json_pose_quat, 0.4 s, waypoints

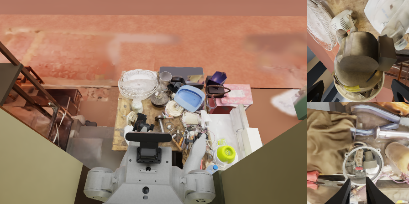R 382 -344 116, 1 7 -100, 100 -5 1, 20. L 471 112 379, 55 27 -79, -83 30 -48, 89. Camera -106 -38 1623, 51 3 -86, 2 -100 -2
{"right": {"position": [0.382, -0.344, 0.116], "rotation": [0.019, -0.722, -0.691, -0.028], "gripper": 0.020}, "left": {"position": [0.471, 0.112, 0.379], "rotation": [0.317, -0.586, 0.742, -0.071], "gripper": 0.089}}

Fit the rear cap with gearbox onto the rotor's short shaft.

{"left": {"position": [0.467, 0.113, 0.388], "rotation": [0.315, -0.585, 0.744, -0.071], "gripper": 0.090}}
